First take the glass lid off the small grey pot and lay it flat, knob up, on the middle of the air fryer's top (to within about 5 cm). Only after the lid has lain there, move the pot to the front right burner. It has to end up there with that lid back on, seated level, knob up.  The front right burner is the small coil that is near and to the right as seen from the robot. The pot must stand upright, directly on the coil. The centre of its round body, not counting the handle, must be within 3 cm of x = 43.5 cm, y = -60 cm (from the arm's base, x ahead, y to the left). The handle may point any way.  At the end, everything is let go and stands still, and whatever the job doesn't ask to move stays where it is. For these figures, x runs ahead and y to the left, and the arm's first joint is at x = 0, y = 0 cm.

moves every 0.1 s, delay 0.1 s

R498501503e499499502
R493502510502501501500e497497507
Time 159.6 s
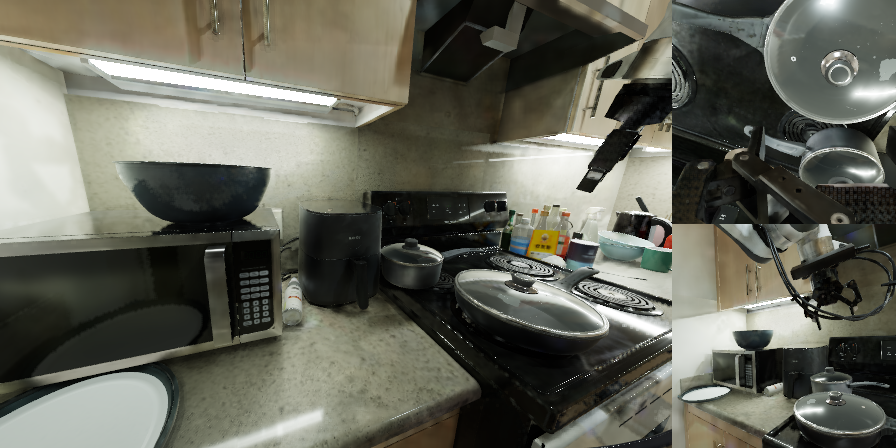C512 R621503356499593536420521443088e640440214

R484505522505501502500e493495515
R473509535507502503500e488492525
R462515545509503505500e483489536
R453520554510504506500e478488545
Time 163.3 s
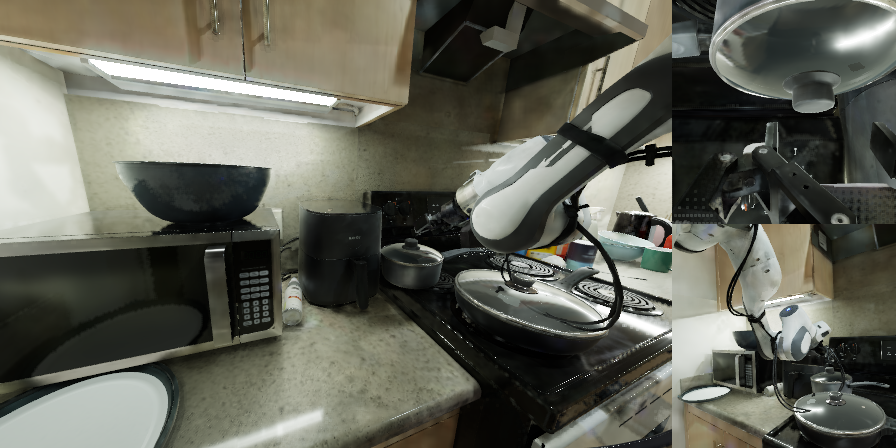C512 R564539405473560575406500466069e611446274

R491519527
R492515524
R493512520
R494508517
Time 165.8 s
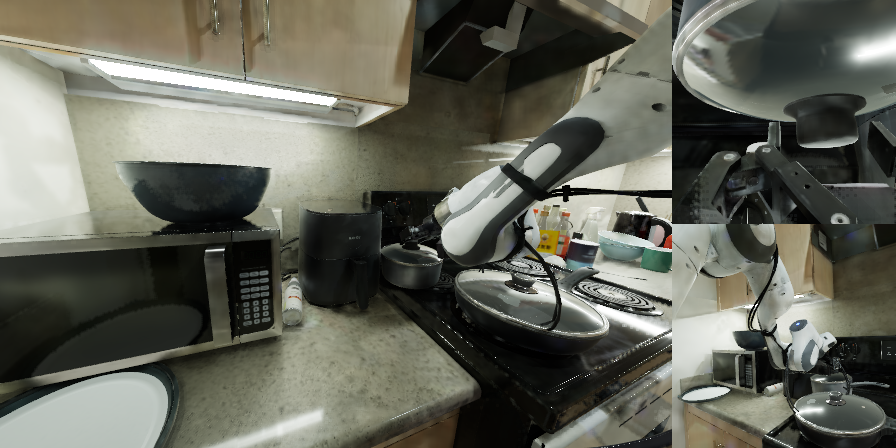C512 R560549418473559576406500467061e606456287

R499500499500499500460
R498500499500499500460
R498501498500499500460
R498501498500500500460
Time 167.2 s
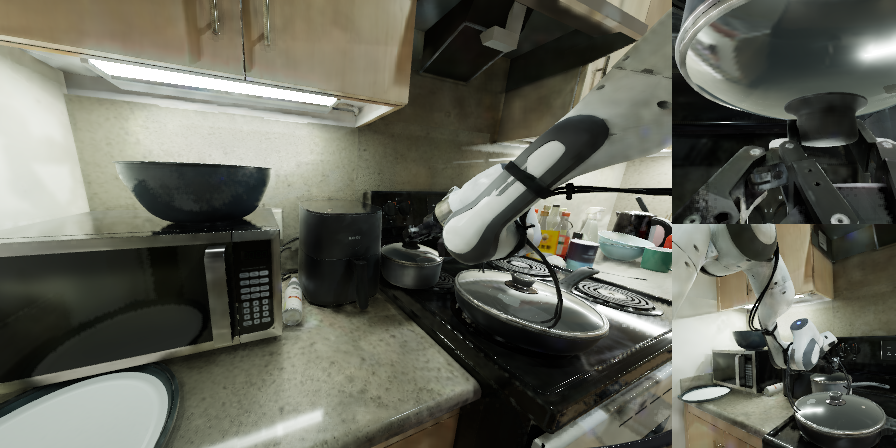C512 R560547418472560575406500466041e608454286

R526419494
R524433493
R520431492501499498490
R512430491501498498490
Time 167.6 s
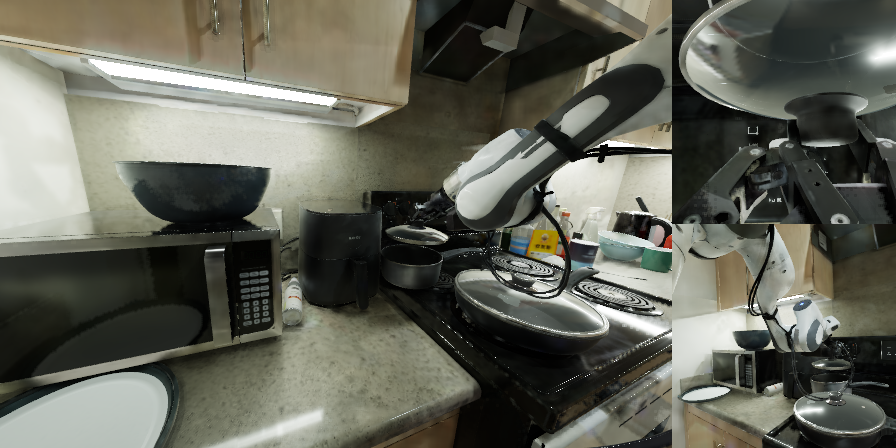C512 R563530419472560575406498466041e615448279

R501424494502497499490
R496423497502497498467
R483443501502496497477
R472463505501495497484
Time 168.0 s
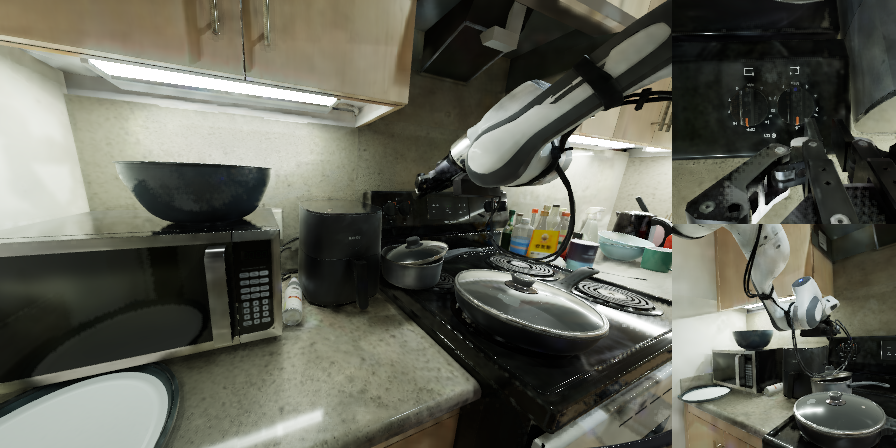C512 R562509418469557576407497464010e620443271

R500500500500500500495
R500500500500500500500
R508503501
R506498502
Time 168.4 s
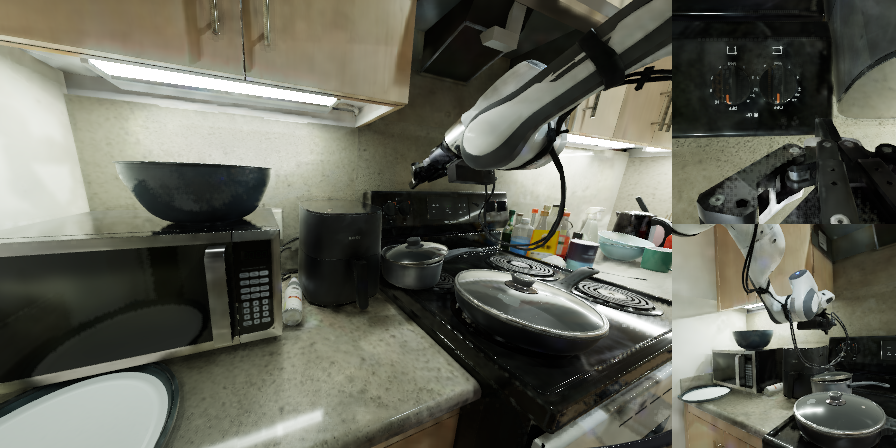C512 R557504417468558575408498462000e619443269

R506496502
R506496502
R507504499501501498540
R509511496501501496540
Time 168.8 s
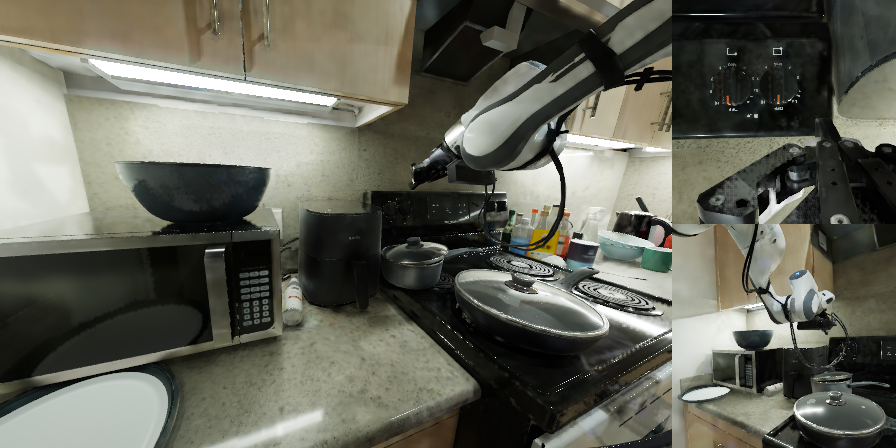C512 R557504417468558575408498462001e619443270

R510525490501502493540
R511535484501502492540
R509531483501502493540
R509530482501501494540
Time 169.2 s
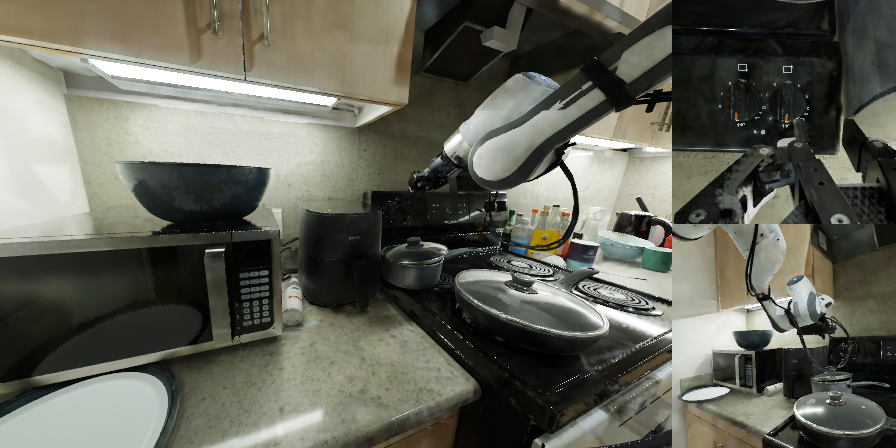C512 R559512415473560576407504463036e617443270

R508520486501501495538
R508522486501501495528
R507517488501501496519
R507523487501501495509
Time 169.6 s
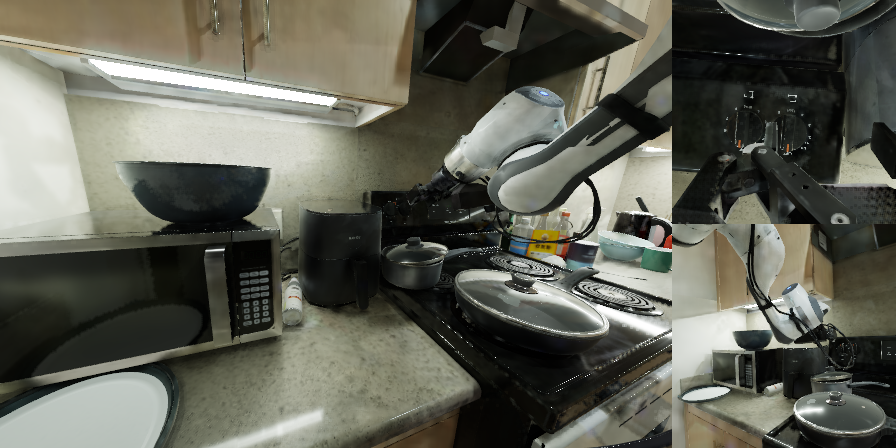C512 R561519411478561576407510465075e613443269

R505518490500500496500
R505522490500500495500
R505522491501500495500
R505523491501501495500
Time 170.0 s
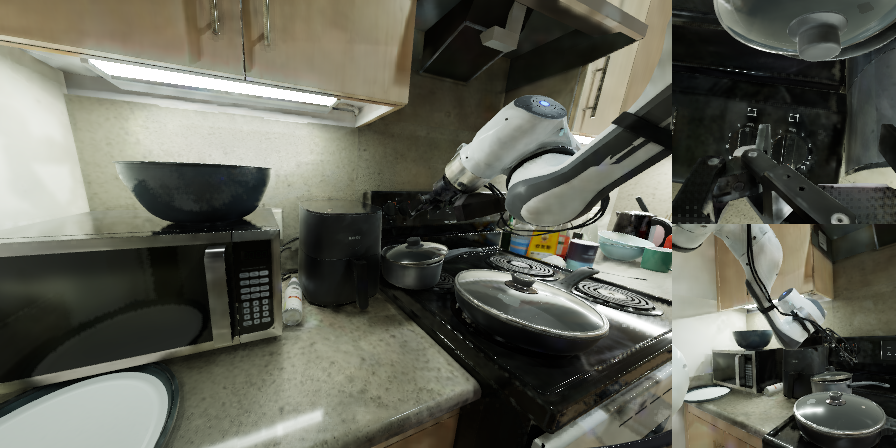C512 R563525408482562576407515465080e609443267

R504520492501501496500
R502517493500500497500
R502511496
R504510497500500498500
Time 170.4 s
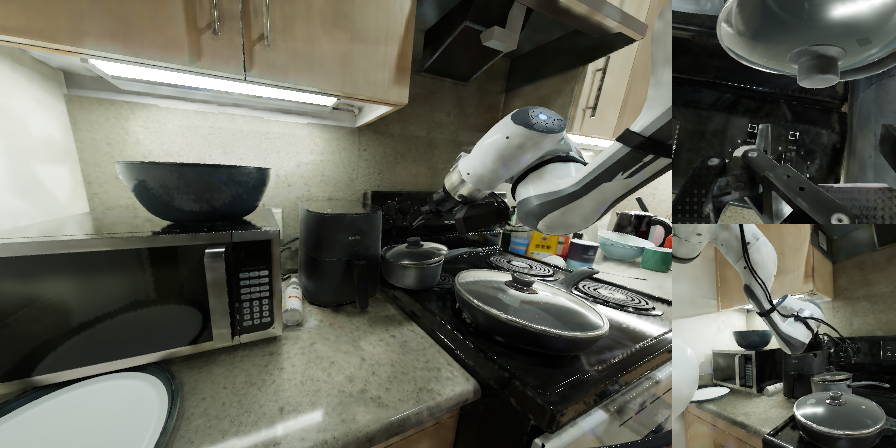C512 R563531406485562577408519467080e601445266

R505508497e484505497
R505509495501500498500
R504510494
R504511495500499497500
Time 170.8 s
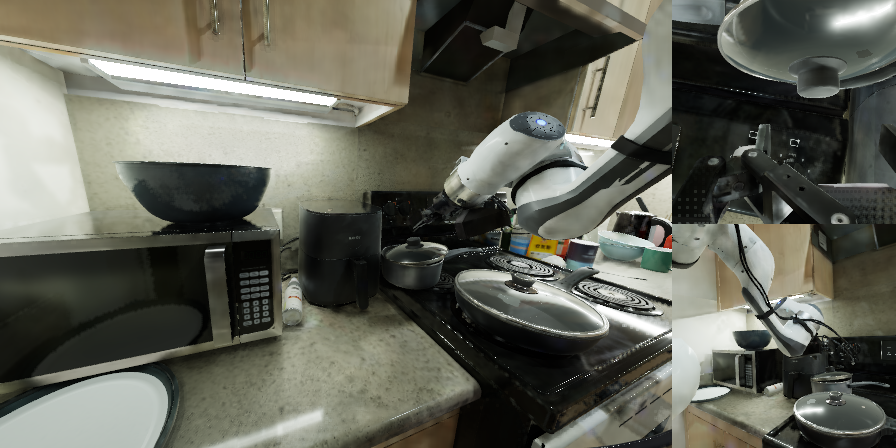C512 R564533405486562577408520467080e598446266

R504509497500499497500
R505505498
R505501499
R504500499
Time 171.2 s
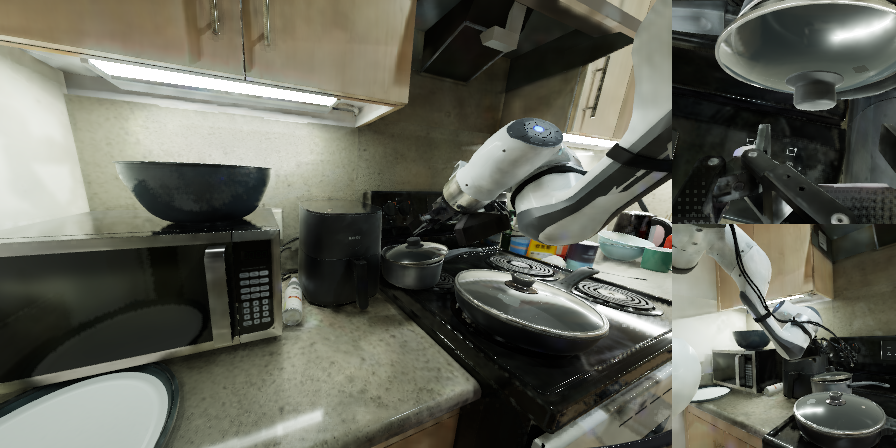C512 R564536404488563577408522467080e594447265

R504500499
R503500499
R503500499
R502500499
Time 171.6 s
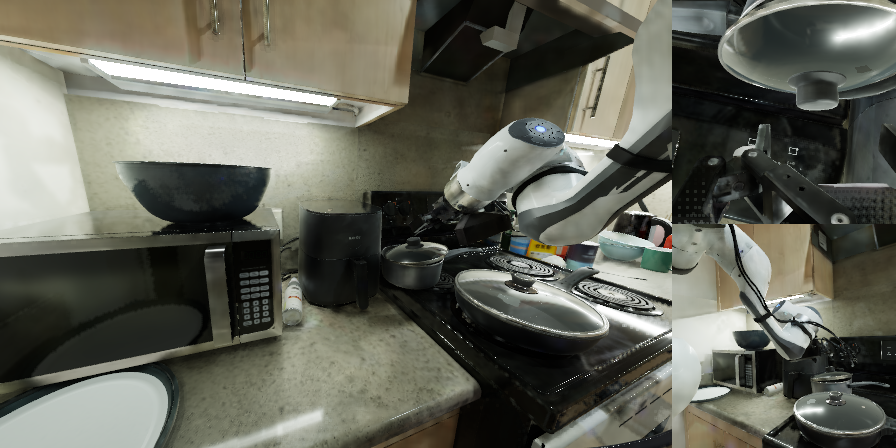C512 R564536404487563577408522467080e594447265

hold
hold
hold
hold
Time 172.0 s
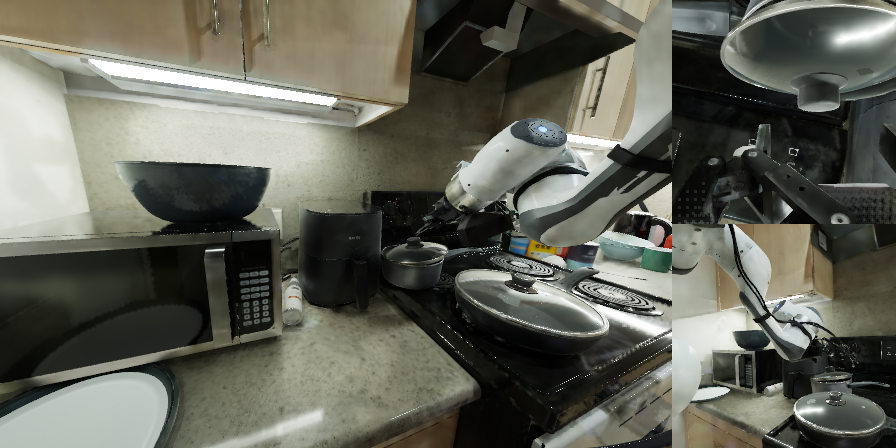C512 R565536404487563577408523467080e594447265

R499504504500500500490
R498509509499500500490
R496516518498500500493
R495520525498501500500
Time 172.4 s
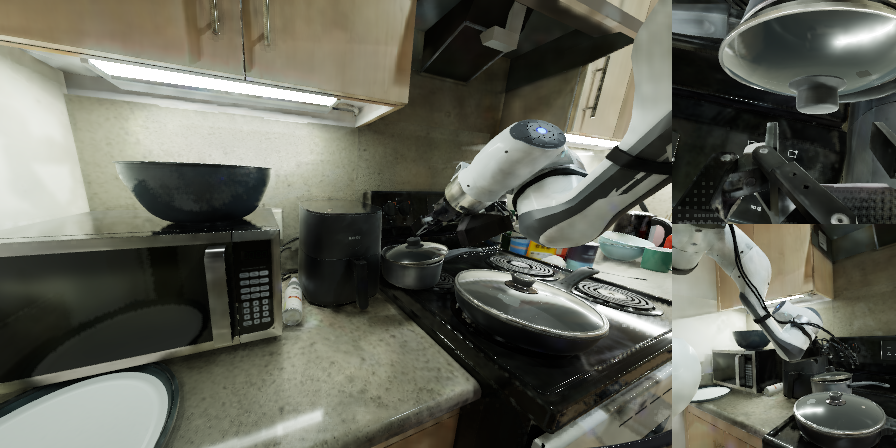C512 R564537404487563576409522466069e594448266

R496515527
R497513527499501499500
R495511525e507510524
R495509524499501499500
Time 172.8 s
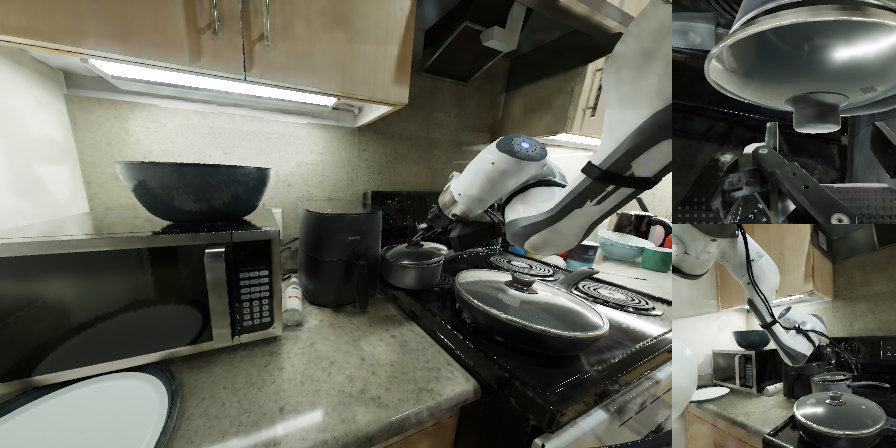C512 R563543408486565575408521465069e595450272

R497507522
R498505520
R498504517500502498500
R497505516
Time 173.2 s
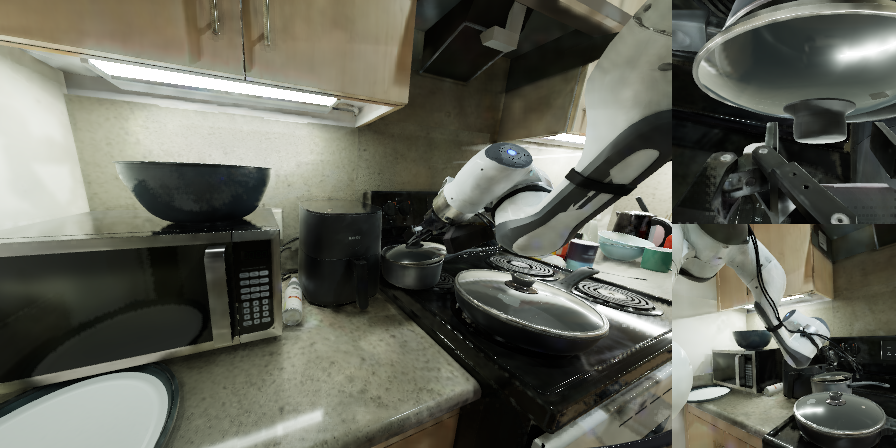C512 R562546412486566574408520465069e597452277

R497504516
R498503516500501499500
R499502514
R500500512
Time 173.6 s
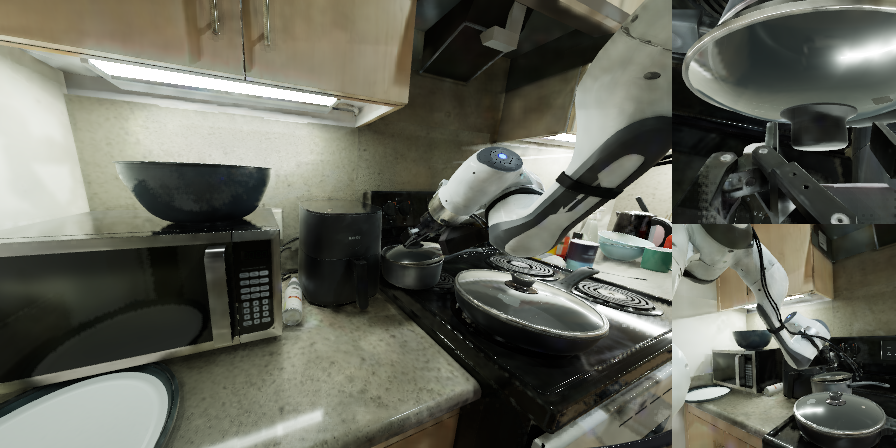C512 R561548414487567573408520465069e597453279

R501498510
R500498509
R499498509
R500498507
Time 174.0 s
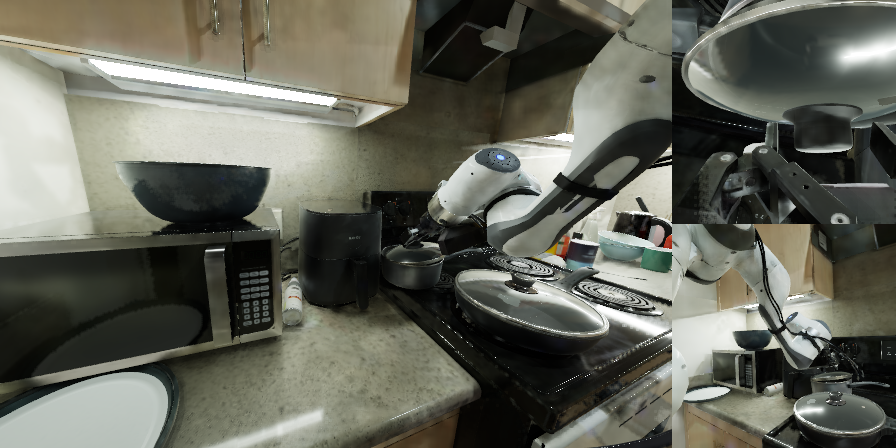C512 R562548415488567573408520466069e598454280

R500499505
R501500503
hold
hold
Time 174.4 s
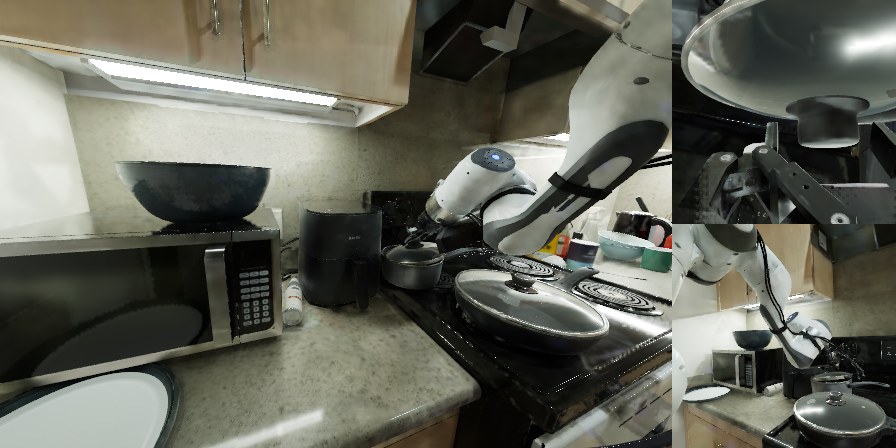C512 R562548417488567574408521467069e598454281

hold
hold
hold
hold
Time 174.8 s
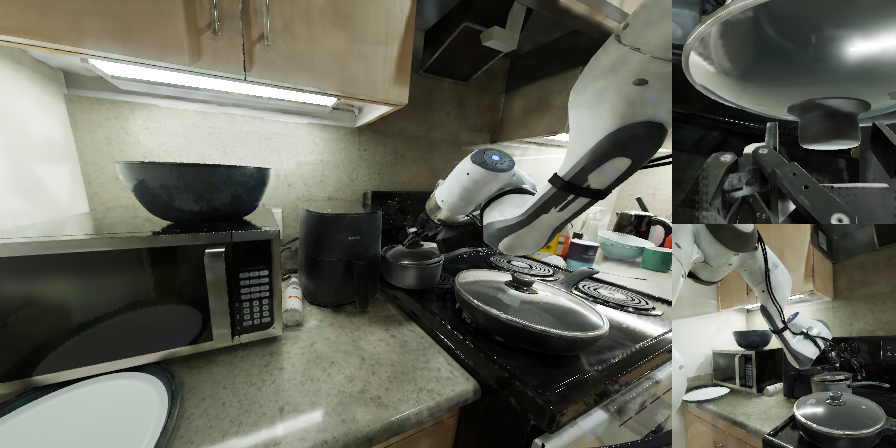C512 R562548417488567574408521466069e598454282

R500499499500500500460
R500499499500500500460
R500499499500500500460
R500499499500500500460
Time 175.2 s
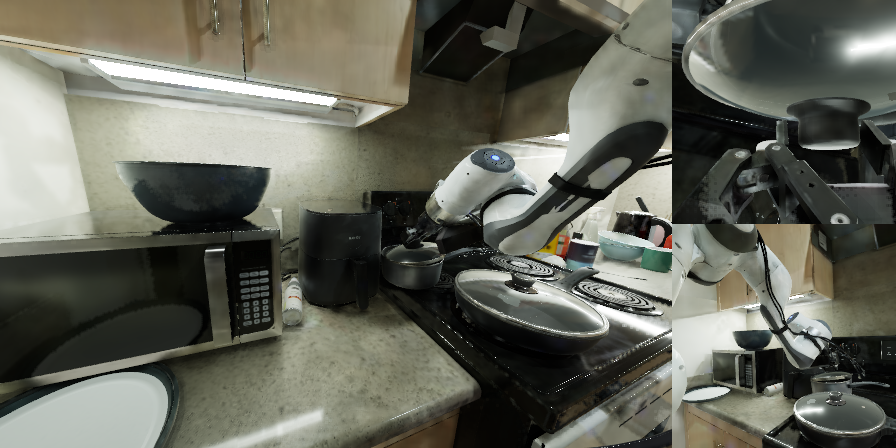C512 R562548417488567574409522466051e598454282

R500499499500500501460
R501501498499501501460
R501501498499501501460
R501501498499501501460
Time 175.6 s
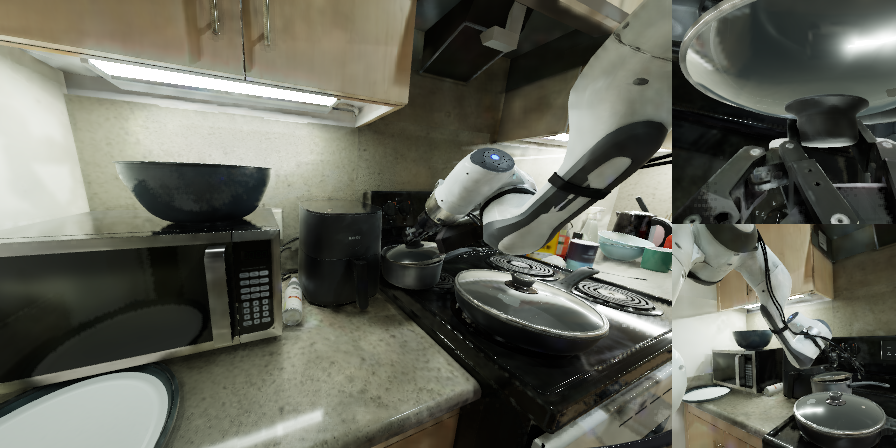C512 R561548418488567574409522466041e598454282

R501501498
R500501498
R500501498
R500501498
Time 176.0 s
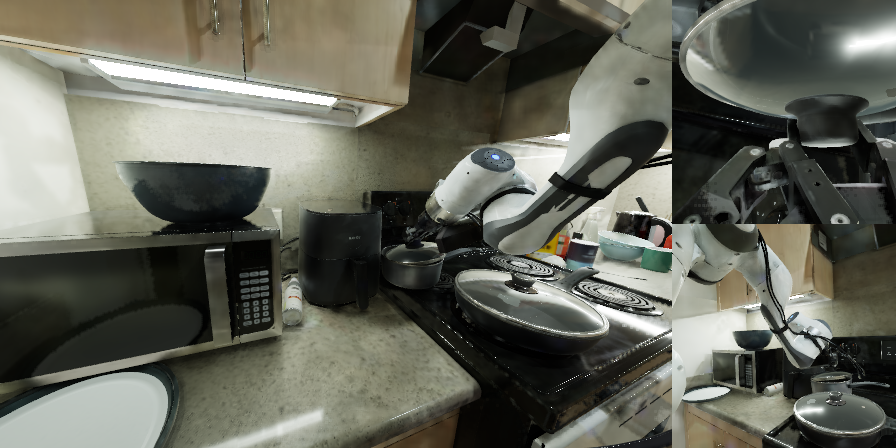C512 R561548418488567574408521466041e599454282

R501494498
R502488498
R505478498501500503490
R507467497502499506490
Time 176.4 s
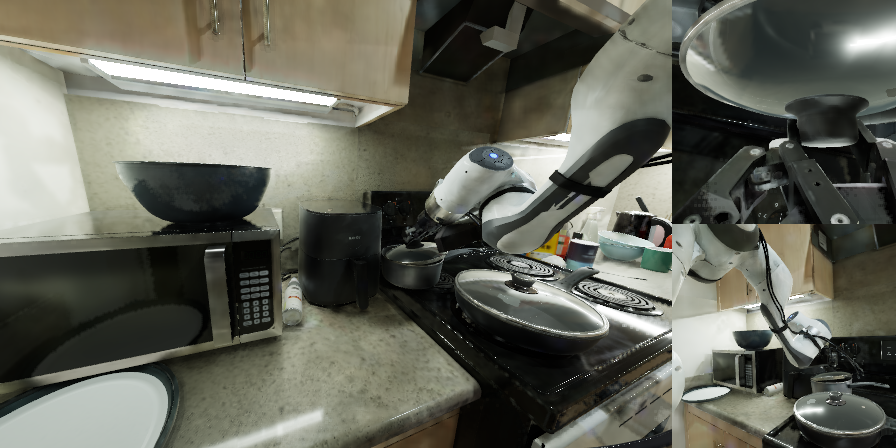C512 R562548417489567573408520467041e600453281

R511457496504498511490
R514449495506497515490
R515448494507497517490
R516451493507497517490
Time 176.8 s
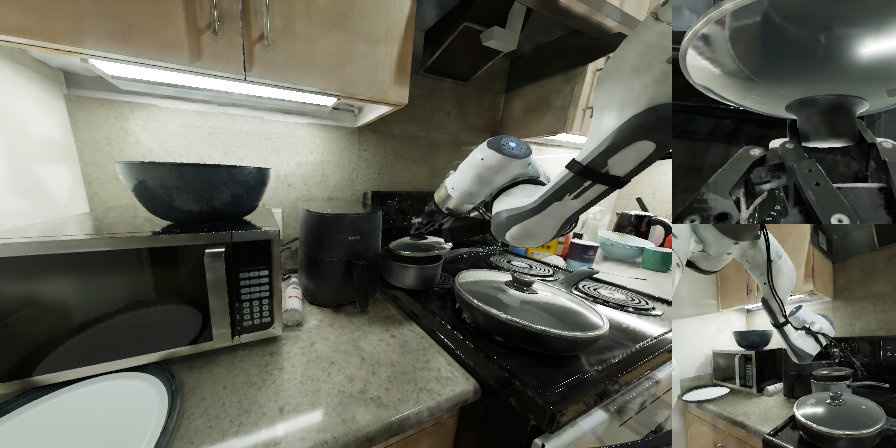C512 R565540417483565574406511469041e606451280

R509463494505497513490
R502474496504498508490
R497482497503498505490
R493485498503497503490
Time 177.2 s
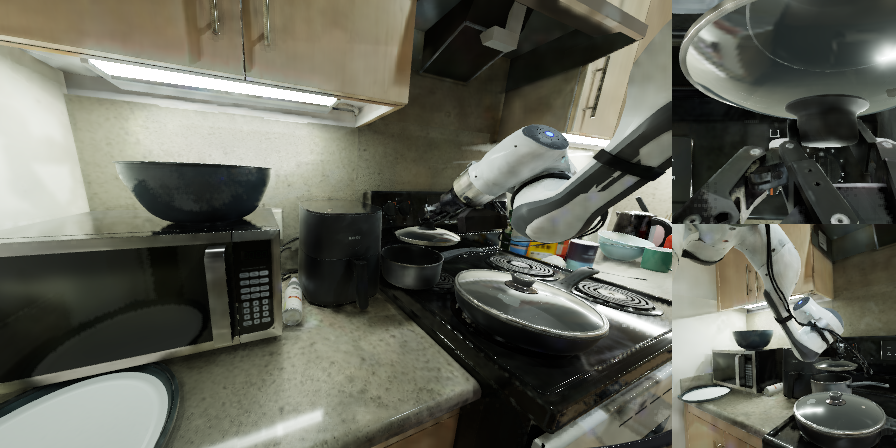C512 R570532416476560576405502469041e611448278

R493486499503498503490
R494485500503498503490
R497487500503498502490
R499491500
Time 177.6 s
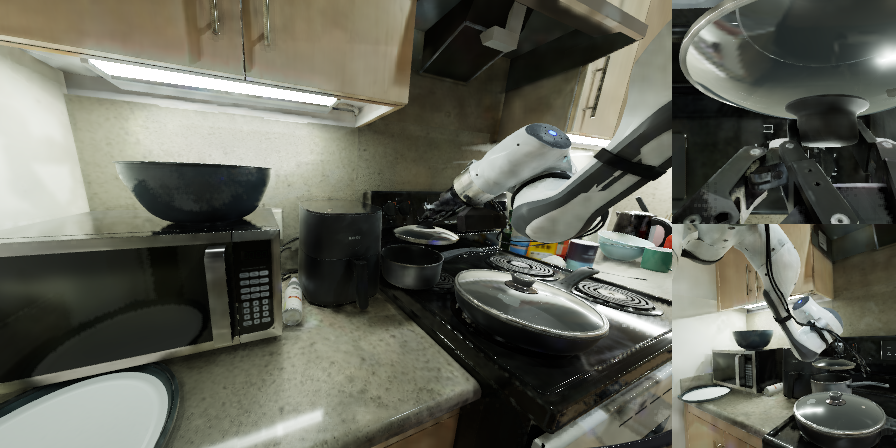C512 R568531415474559577406500467041e611448277

R501495501
R501499500
hold
hold
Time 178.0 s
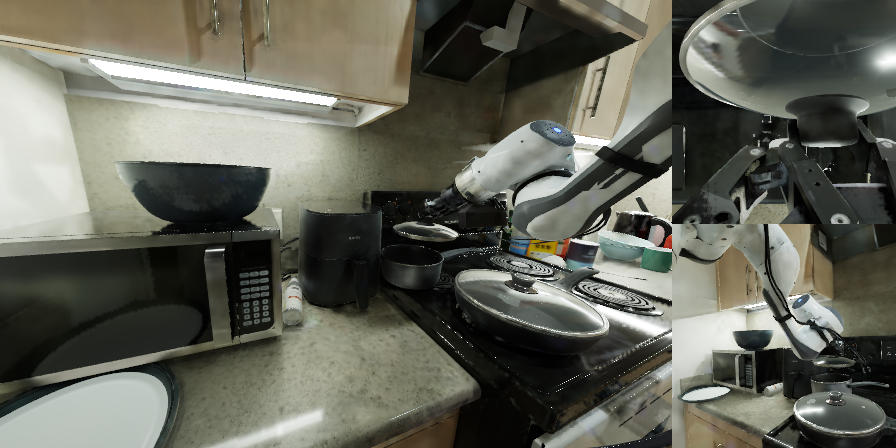C512 R568529415473557577406500466041e611447277

hold
hold
hold
hold
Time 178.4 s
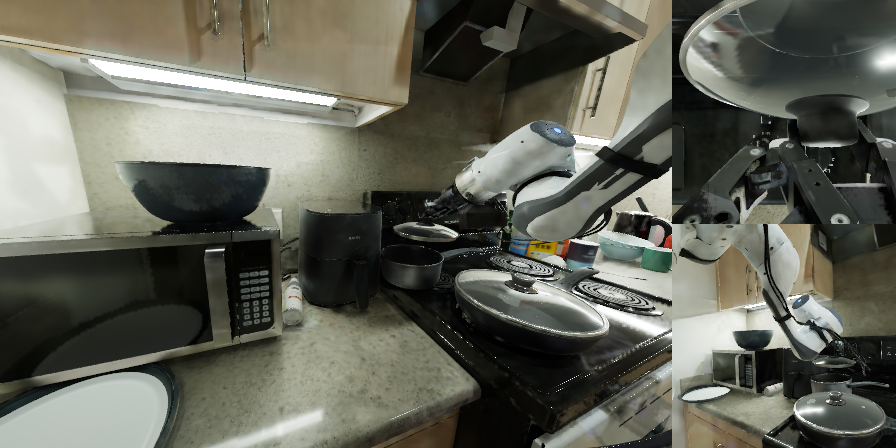C512 R568529415473557577406501466041e611447277

R500488501
R499475501
R500465502501500500490
R504460504
R505467504
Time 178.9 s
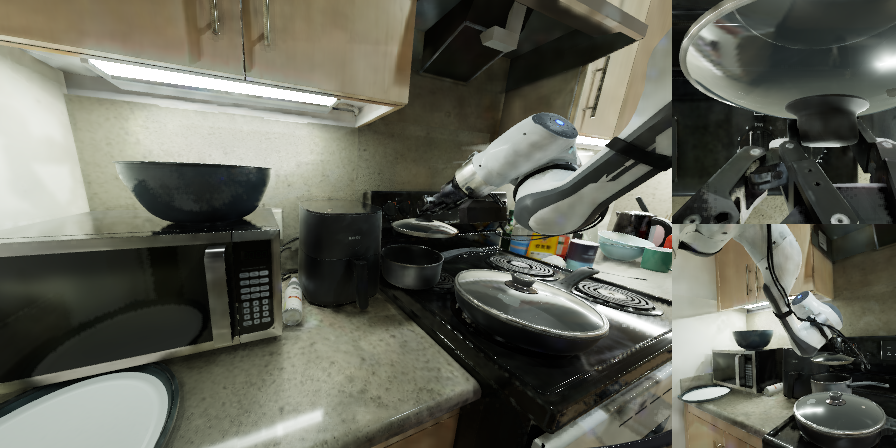C512 R566524415471557577406500465041e616446276

R504469504500500499490
R502472503
R492461504500498499490
R482448504500497499490
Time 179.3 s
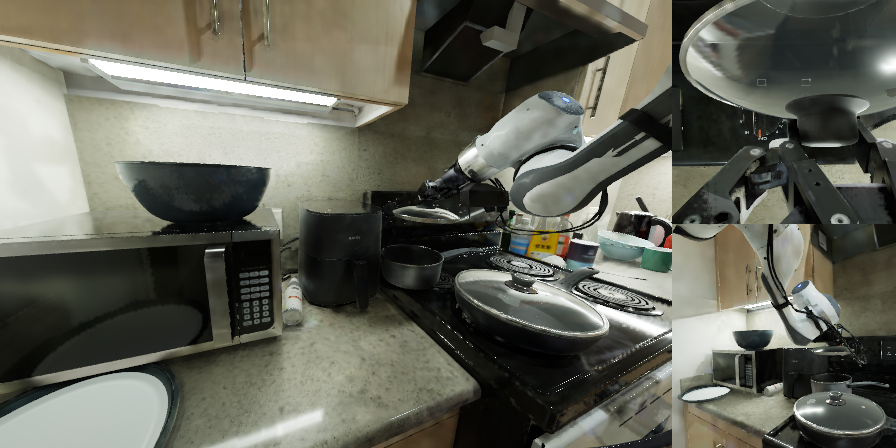C512 R566514416471556578406500465041e623444273

R470454506501496499490
R461465509501496499490
R456477513501496500490
R454488517500497501490
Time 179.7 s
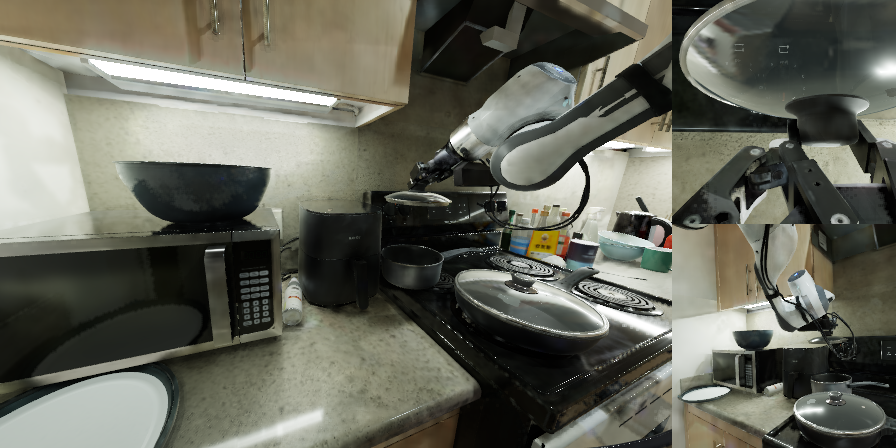C512 R557503415468555577408502460041e626443271

R453494522500497501490
R453498525500497502490
R467498524
R467498526500499502490
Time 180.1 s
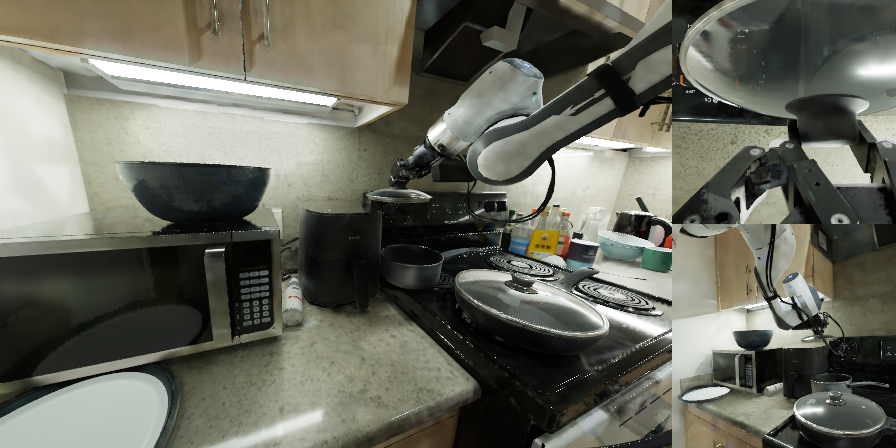C512 R543502416464556575411503455041e623446276

R465497526501500502490
R459497527501499502490
R467496524
R465497524501500503490
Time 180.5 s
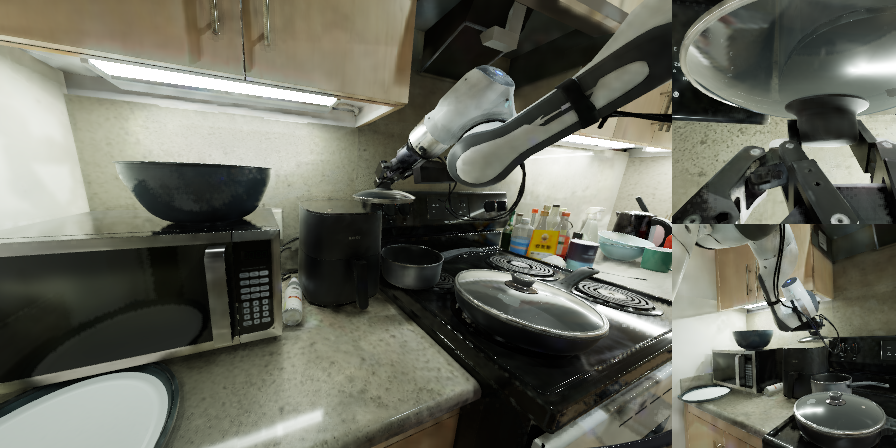C512 R532503419461556573413503451041e620449282

R464497526501500502490
R459497527501500502490
R467497525
R465497525501500503490
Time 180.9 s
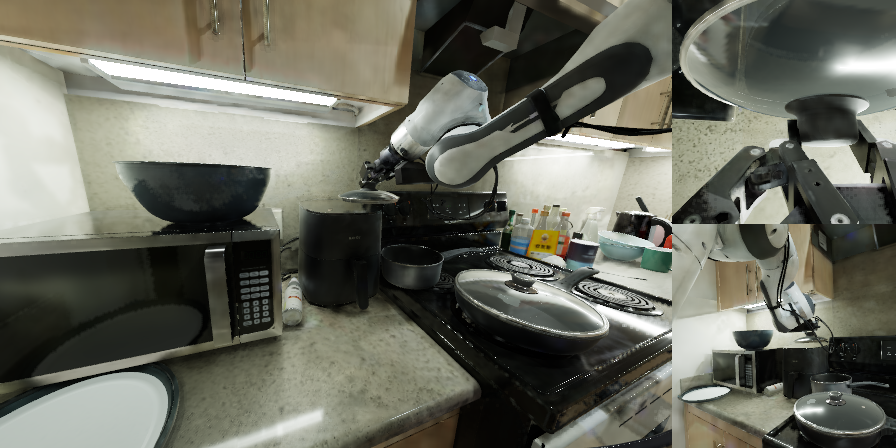C512 R521504421459556572414503448041e616454288

R464498527501500502490
R463498528502500502490
R464501529
R469503528
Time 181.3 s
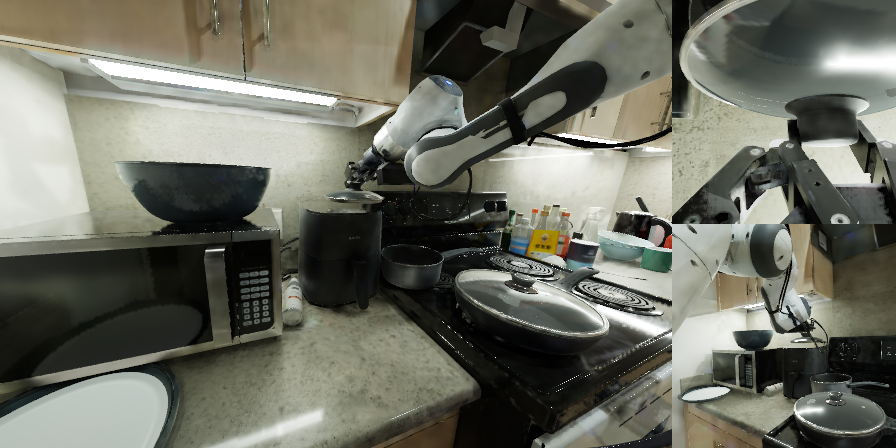C512 R510504423456555571416502446041e611460293

R475504528502501501490
R485501525
R491502524
R495502523
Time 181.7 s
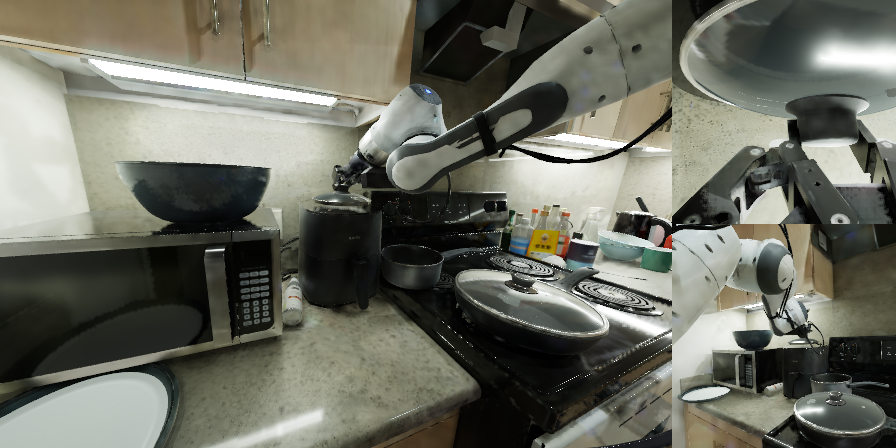C512 R501507426454555570417501445041e606465297

R497502521502503500490
R499504519
R500505517
R502503516
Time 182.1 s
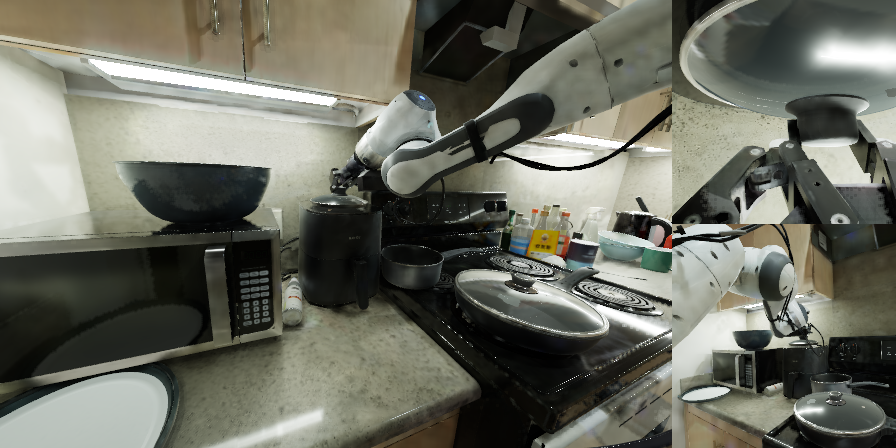C512 R500509428455555570417502445041e605468299

R503503515
R503504514501503501490
R503504514501503501490
R503504513501503501490
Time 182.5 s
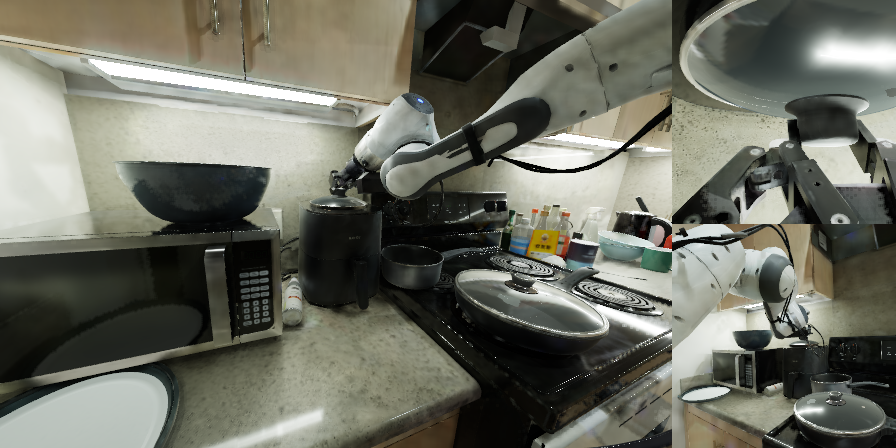C512 R499510428455555570417503445041e604469300

R503504513501503501490
R503505513501503501490
R503505513501503501490
R503505513500503502490
R503505512
R502504509
R501504505
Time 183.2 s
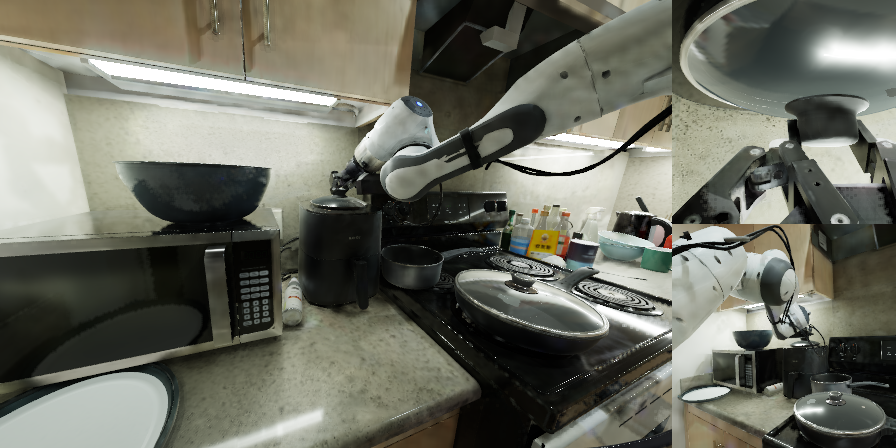C512 R500510431455554572416502446041e604470301

R500504502
R500504499
R500504498
R500504498
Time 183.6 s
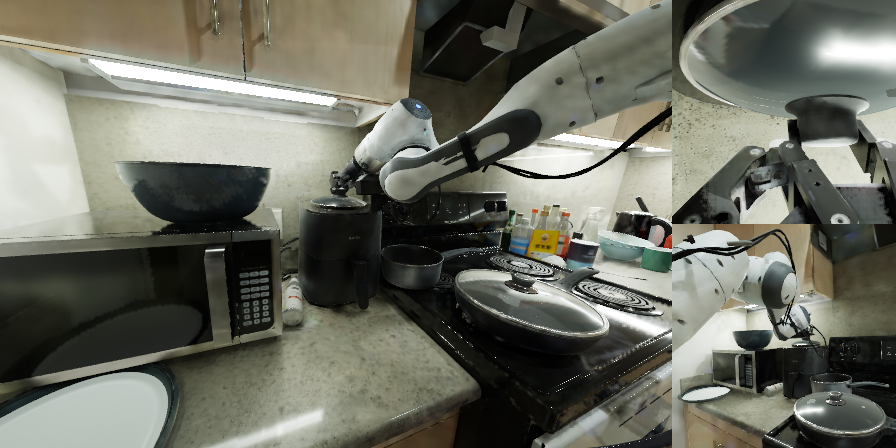C512 R500510432455553572415502447041e603472301

R500504498
R500504498499500499520
R500504498499500499520
R500504498499500499520
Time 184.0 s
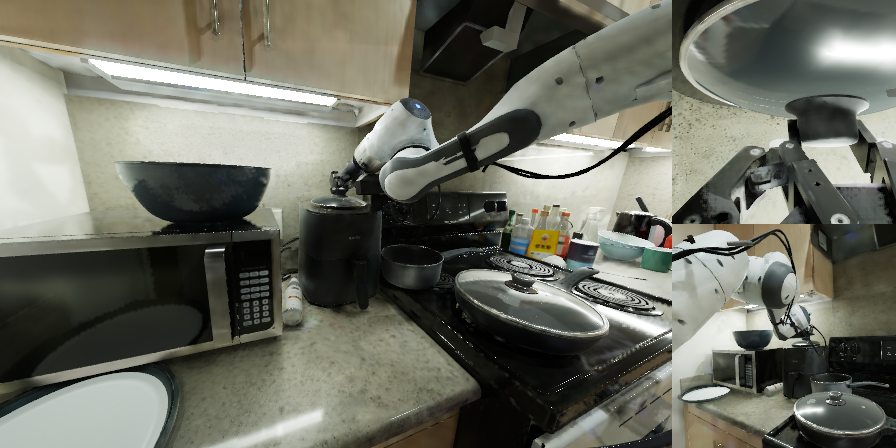C512 R500510432456553572415502447045e603472301

R500500498500499500513
R503490493
R507485488
R515477478
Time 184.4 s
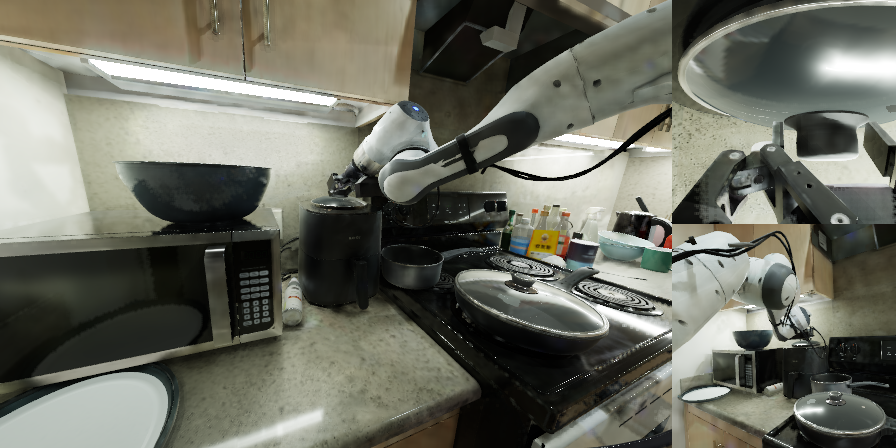C512 R500512432457555572415502447061e604472301

R523469469
R535470465500499500500
R545474464498499499500
R548481466497499499500
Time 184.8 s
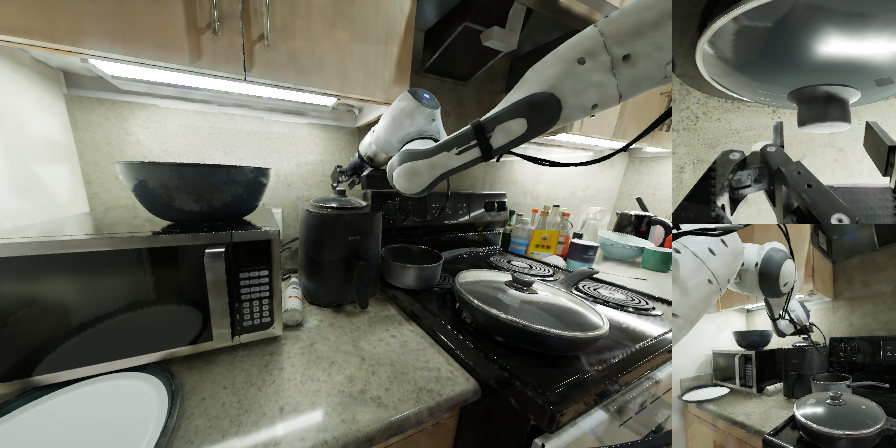C512 R504506428456554572415502447061e608466298

R552489469497498498500
R551495472498496497500
R548499474498496497500
R538500478499496497500
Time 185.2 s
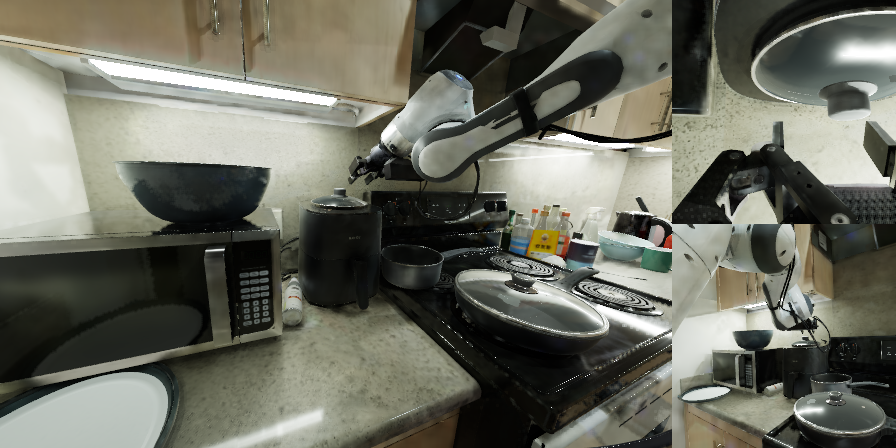C512 R518502423456557570415500447061e617457291

R531500480499497497500
R525499481500497497500
R522497482500497498500
R520497484501497498500
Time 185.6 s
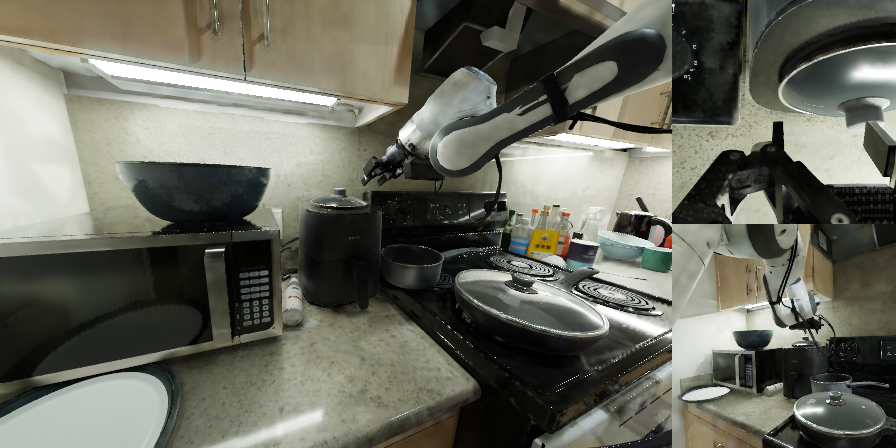C512 R526503420456559567416499445061e623454288

R519496486501498498500
R517497488501498498500
R515496488
R514496489501498498500
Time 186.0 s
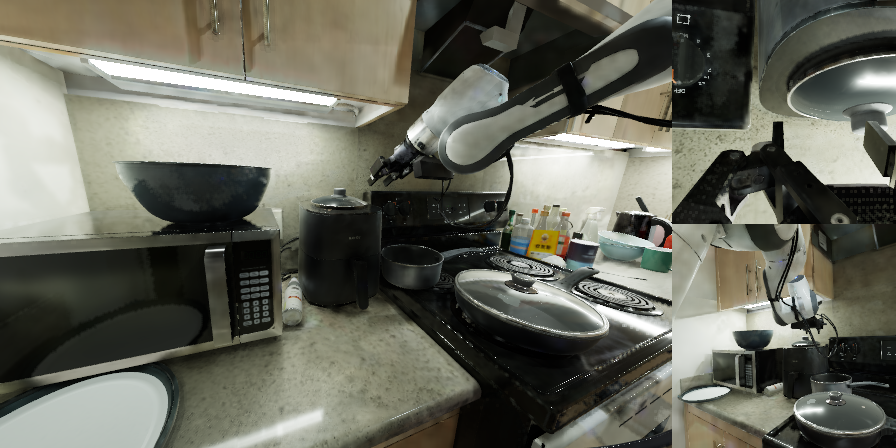C512 R531503419455560566417499445061e626452286

R514496489501498498500
R512496490
R510497490
R507497491502499498500
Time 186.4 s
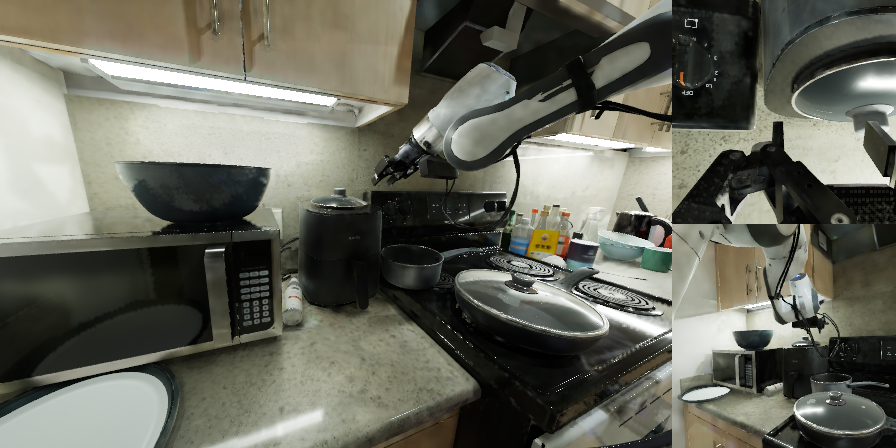C512 R533503418454560565417498444061e628451285

R505497491
R505497492
R505496492
R505496493
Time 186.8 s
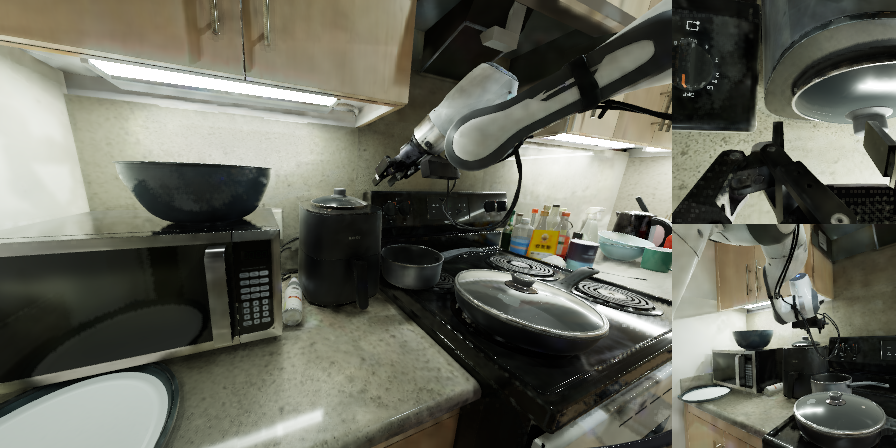C512 R534503418454560565417499444061e629451285

R504497495
R502498497
hold
hold
